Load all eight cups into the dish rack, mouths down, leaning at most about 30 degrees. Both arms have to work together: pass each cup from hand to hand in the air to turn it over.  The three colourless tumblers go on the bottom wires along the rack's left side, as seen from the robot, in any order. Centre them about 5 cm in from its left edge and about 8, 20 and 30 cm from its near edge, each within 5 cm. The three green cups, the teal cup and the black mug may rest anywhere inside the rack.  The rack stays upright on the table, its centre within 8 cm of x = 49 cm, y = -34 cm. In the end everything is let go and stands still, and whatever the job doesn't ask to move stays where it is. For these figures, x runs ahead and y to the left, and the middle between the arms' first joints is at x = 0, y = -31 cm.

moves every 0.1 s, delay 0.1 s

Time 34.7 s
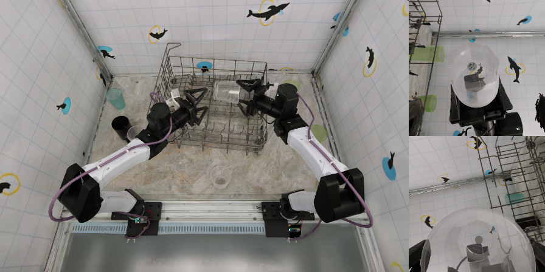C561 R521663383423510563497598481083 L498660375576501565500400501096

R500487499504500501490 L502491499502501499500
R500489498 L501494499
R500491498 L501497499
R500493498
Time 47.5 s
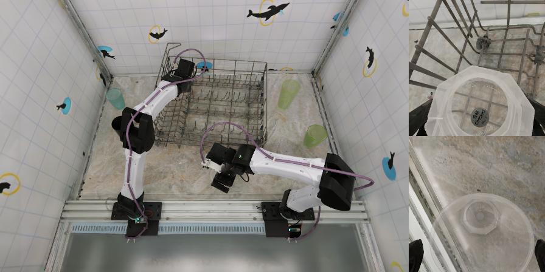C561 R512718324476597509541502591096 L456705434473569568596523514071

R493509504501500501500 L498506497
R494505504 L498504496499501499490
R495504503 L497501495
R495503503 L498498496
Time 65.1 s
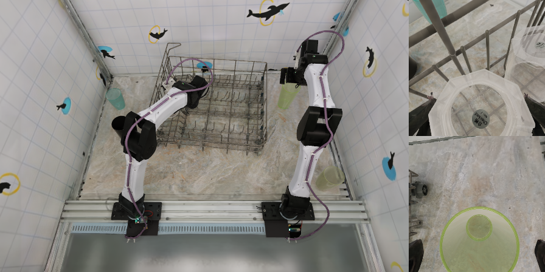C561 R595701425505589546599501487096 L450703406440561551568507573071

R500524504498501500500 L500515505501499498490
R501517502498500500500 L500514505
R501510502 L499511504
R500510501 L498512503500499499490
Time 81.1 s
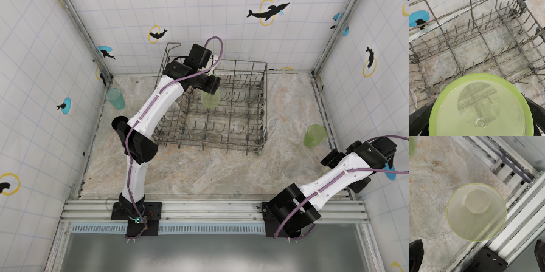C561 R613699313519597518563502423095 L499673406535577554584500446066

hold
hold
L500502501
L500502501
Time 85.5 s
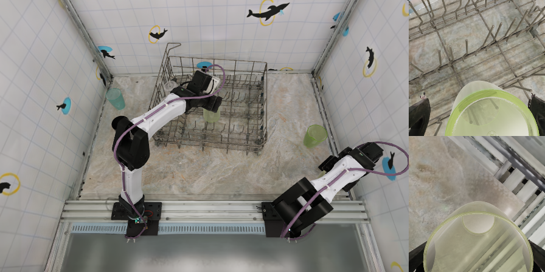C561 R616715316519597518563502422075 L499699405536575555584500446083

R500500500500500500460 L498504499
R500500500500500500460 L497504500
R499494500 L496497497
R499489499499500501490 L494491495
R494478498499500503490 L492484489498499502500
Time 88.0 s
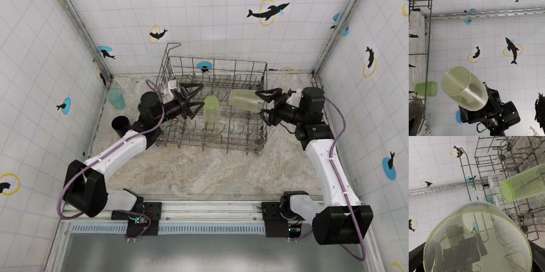C561 R536664372426523563510597476075 L495658377587499549500400497095

R461460522519490523490 L503504500499500500500
R471476515512492515490 L501504501
R479492509504493508490 L501504501
R489495503503495503490 L501504501
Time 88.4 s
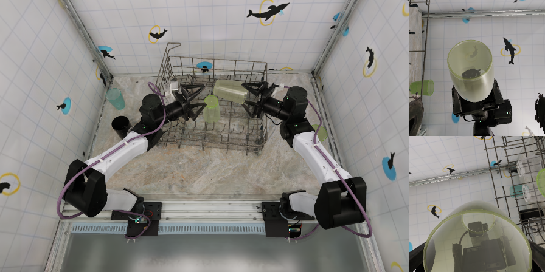C561 R524661378418505558494598483075 L496658376587497549498400499095

R494495502503497502490 L501504501
R497492502504498501490 L501504501
R497492502505498501490 L501504501
R497492502505498501490 L501503501
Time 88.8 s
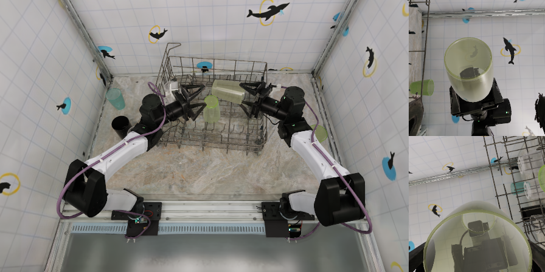C561 R523661379418505556493598482075 L496658376587497549498400499095

R497492502505497501490 L501503501
R498493501504498501490 L501503501
R498493500504498501490 L501503501
R498493498503498501490 L501503501
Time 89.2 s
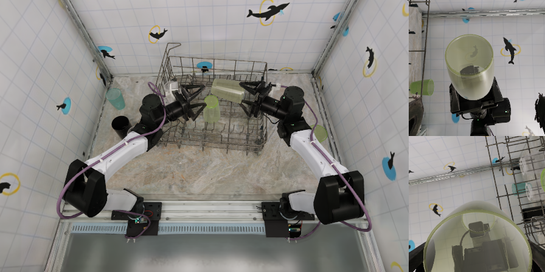C561 R522661380417503556493598484075 L496658376587497549498400499095

R499495499 L500503502
R499497499 L500503502
L500503502
L500503502
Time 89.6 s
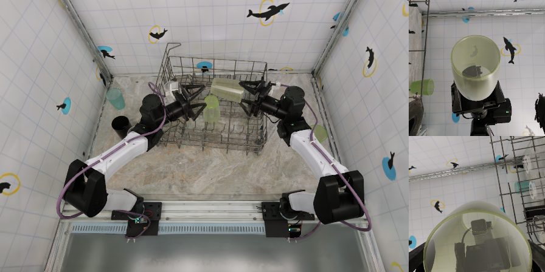C561 R522660379416501555492599486075 L496658376587497549498400498095

L500503502
L500503502
L500503502
L500503502
L500502501
hold
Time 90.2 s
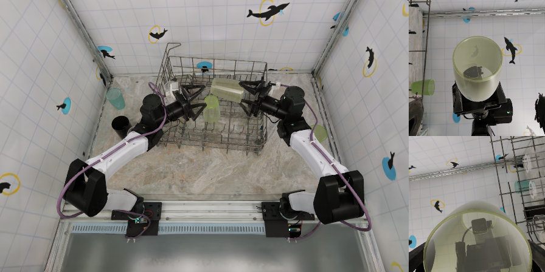C561 R522660379416501555492599486075 L496658377587498549498400498095

hold
hold
hold
hold
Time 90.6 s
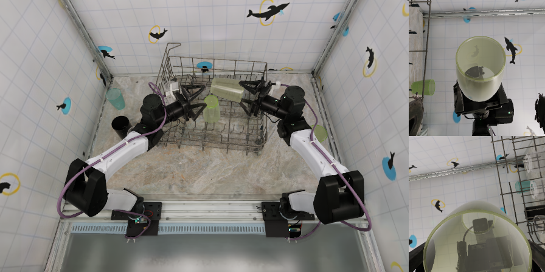C561 R522659379416501555492599486075 L496659377587498549499400499095

hold
R496502498499499499490
R491501495499497499490
R482502489499494499490
R475503484500492499490
R472504481500491499490
R472504480500491499490
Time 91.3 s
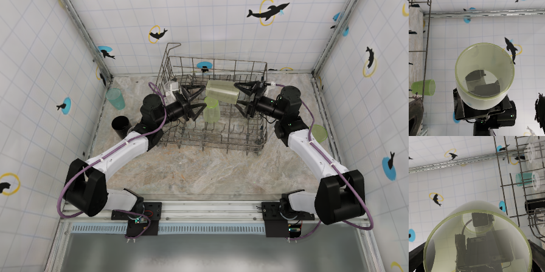C561 R516659376413501549493599486075 L496659377587498549499400499095

R480504485500493499490
R487504490500496499490
R495504496
R497504498
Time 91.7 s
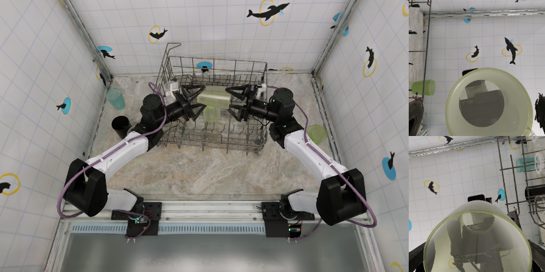C561 R510659371410501543494599485075 L496659377587498549499400499095

R498504499
R499504499
R499503499
R499504499
R499504499
R499503499
R500503500
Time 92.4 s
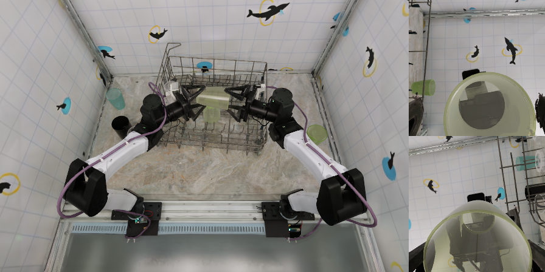C561 R510659371409501542494599485075 L496659377587498549499400499095

R501503500
R501503500
R501502500
R501502500
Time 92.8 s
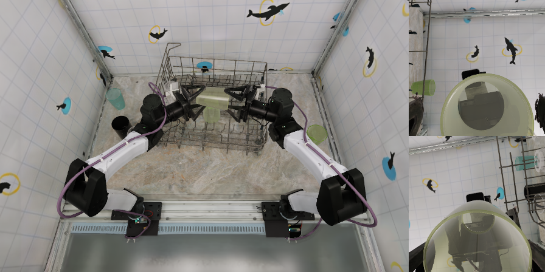C561 R509659370409501542495599486075 L496659377587498549499400499095

R501502500
hold
hold
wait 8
L500500500500500500460
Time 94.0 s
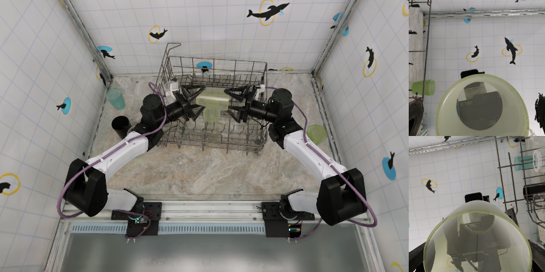C561 R509660370409502542495599485075 L496659377587498549499400499095

L500500500500500500460
L500500500500500500460
L500500500500500500460
L500500500500500500460
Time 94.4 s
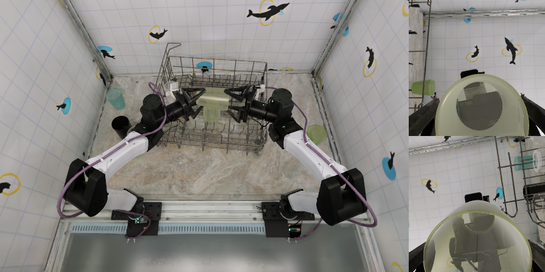C561 R509660370409502542495599485075 L496659377587498549499400499065

L500500500500500500460
R500500500500500501522
R500499500500500500522
R500499500500500500519
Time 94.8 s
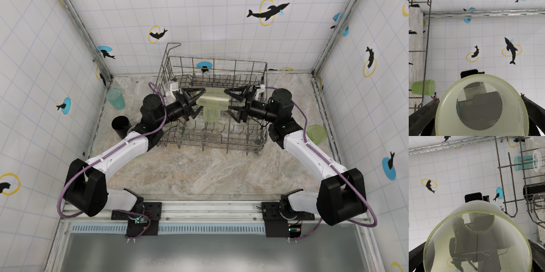C561 R509660370409502542495599485086 L496659377587498549499400499065

hold
L500498500
hold
R504504496498498500500
R509509492497497499500
R519503487498495499500 L501497500501501500490
R529495483501493500500 L501495501
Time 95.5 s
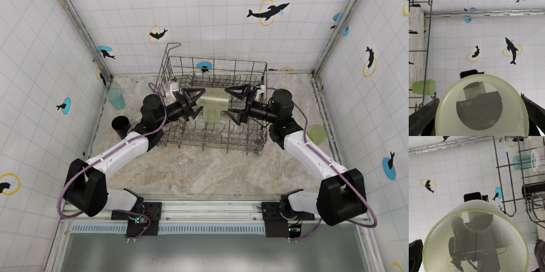C561 R511661370409503541496599484095 L496659377587498549499400499065

R541503479497493494500 L504498499505505505490
R548518475492494487500 L507501496510510510490
R549534479488498480500 L512507491519519519490
R546539484487502477500 L516513486527528527490
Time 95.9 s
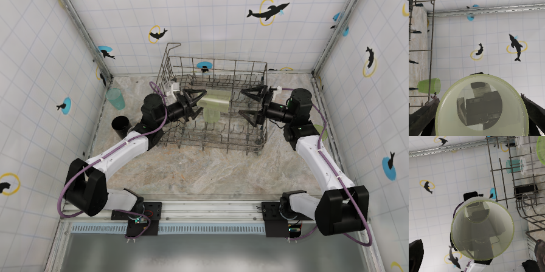C561 R526661367410509543502599483095 L497660376589502546505400495065

R543540484488502474500 L515517487531531531490
R544542481489502472500 L513521486532532532490
R553546479488501466500 L511522487530530530490
R561552477486500461500 L508523488528529529490
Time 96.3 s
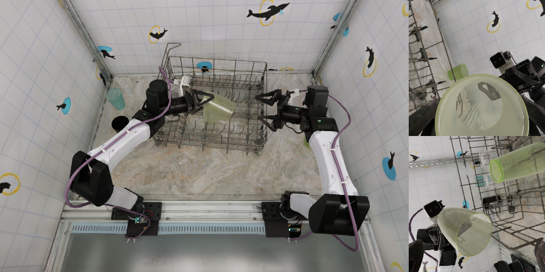C561 R542669366419533548524594477095 L501663375595518526527411462065

R575557478484499454500 L506522491526525526490
R585559477483498450500 L505520493524523525490
R593557482482498448500 L504520492521522523490
R598553486481498447500 L503518494520521522490
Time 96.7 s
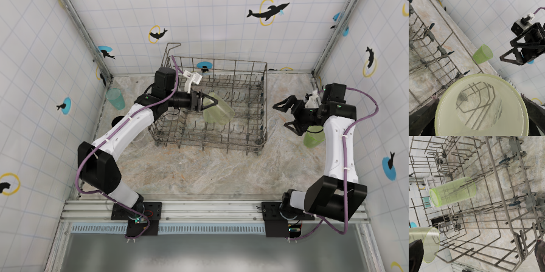C561 R567682365445568548559573465095 L503667377592537515537435433065

R600551491481499447500 L504519492519522522490
R603549494481500447500 L504520490519523523490
R597544493482501452500 L502522489520525526490
R591539494483501456500 L499524488521527529490
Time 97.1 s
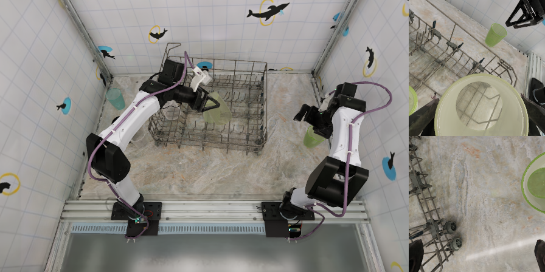C561 R596696363486592536585530456095 L504669379585552509533461414065

R563530494487501471500 L497526489523530532490
R538521496490500484500 L495529489523532534490
R514511497494500495500 L500537495518525526490
R501507495495500502500 L506544500512518517490
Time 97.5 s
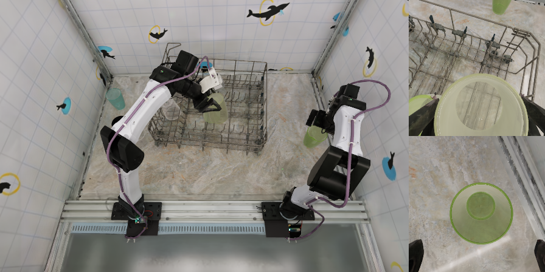C561 R613703363512595528589502454095 L506672380570571508515496401065

R498506494495500503500 L506532498502509507490
R499506494495500503500 L508516496497504500490
R499506494495500503500 L508505497496502497490
R499506494495500503500 L508503497497502497490
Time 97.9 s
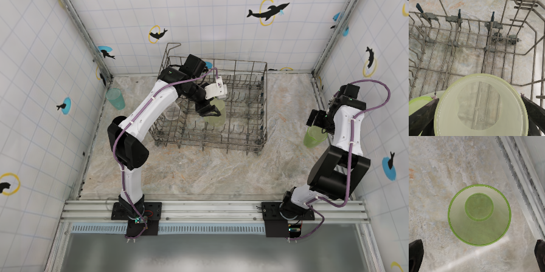C561 R614703363513595528589501455095 L507679380563577507506504400065

R499506494495501503500 L507503496496502497490
R499506494495501503500 L507503495496502498490
R499505495496501502500 L507504495496502498490
R499502496497501502500 L507504495496502498490
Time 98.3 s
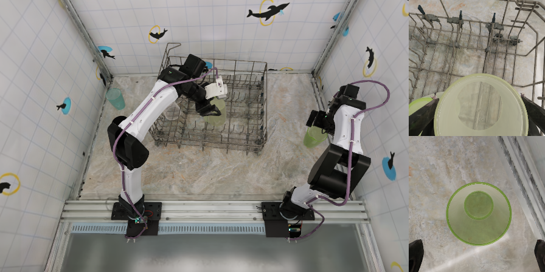C561 R614704363512596525589501454095 L507678380563577507506504400065

R500500498 L506504495496502498490
L506504496496501498490
L504503497497501498490
L502502498
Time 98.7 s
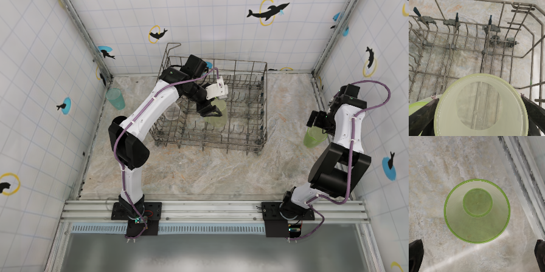C561 R614704362511597524589501454095 L508679380565576504504502400065

hold
hold
hold
hold
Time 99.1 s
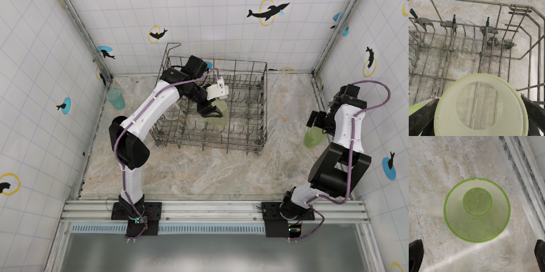C561 R614704362511597523589501454095 L509680379565576503503501400065

hold
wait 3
R501502505501500499500 L500502501
R504504511 L500505502
R506514516502500499500 L501509503502499499490
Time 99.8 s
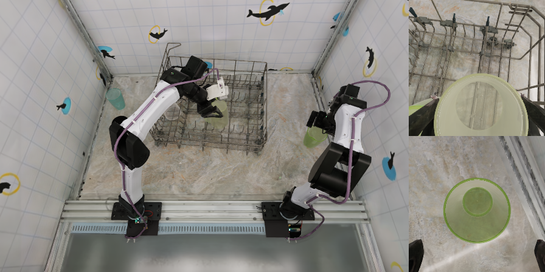C561 R614705362510597523589501454095 L509680379565576503504500400065

R508521521503500499500 L502510504503499499490
R507525520505500498500 L502512504504499498490
R505529517505500498500 L503507505506500496490
R501529509503500498500 L502508505507500496490
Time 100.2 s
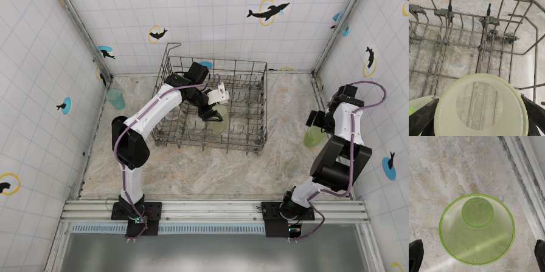C561 R616710366511597523589501454095 L509690379564577501504497400065

R500526507 L502506504508500496490
R500522505 L502504504508500495490
R501520504 L502502504508500495490
R500516503501500499500 L502502504508500496490
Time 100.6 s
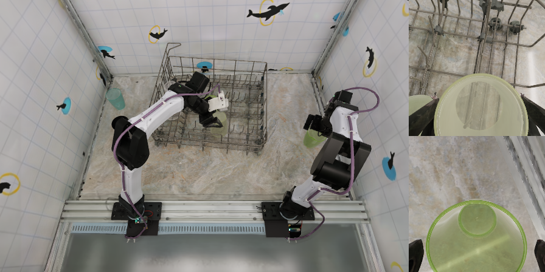C561 R616717366511597524589501454095 L509701379563577500504497400065

R500513502 L502502503507500496490
R499509501500500500500 L501499502506500497490
R498507499 L500496501506500497490
R497506499 L500494501505500498490
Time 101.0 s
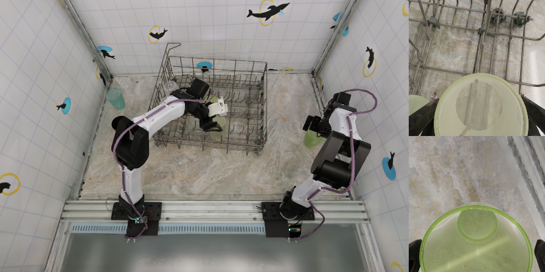C561 R616719367511597524589501454095 L509707379564577501504497400065

R497506499 L500497501504500498490
R497506499 L499497500503500499490
R497506499 L499498499
R497506499 L499498500
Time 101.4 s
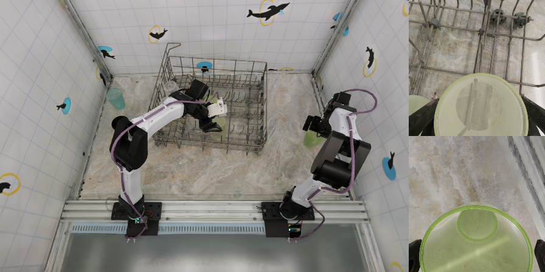C561 R616720367511597524589501454095 L509707379565576502504499400065

R498505499 L499498500
R499503500 L499498500
L499498500
L499498500
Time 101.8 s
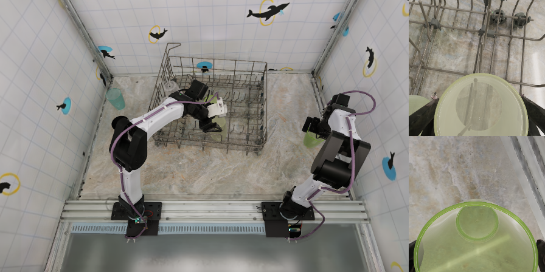C561 R616721366511597523589501454095 L509707379565576502504499400065

L499498500
L499498500
L499498500
hold
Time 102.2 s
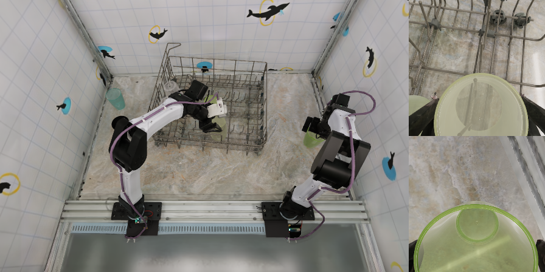C561 R616721366511597524589501454095 L509707379565576503504500400065

hold
hold
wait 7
R500499500500500500460 L499499500500500501518
R500500500500500500460 L499499500500500501518
